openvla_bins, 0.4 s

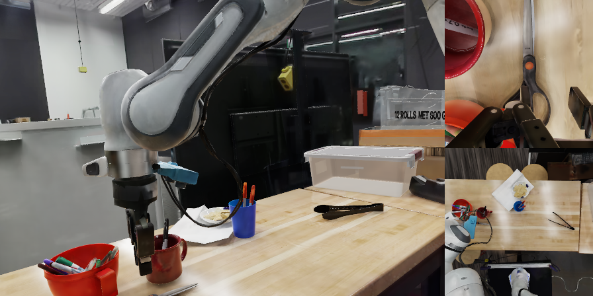R -145 212 539, 7 99 10, 43 6 -90, 42. Camera 350, -7 -99 -11

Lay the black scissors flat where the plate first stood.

127 134 136 136 126 114 122
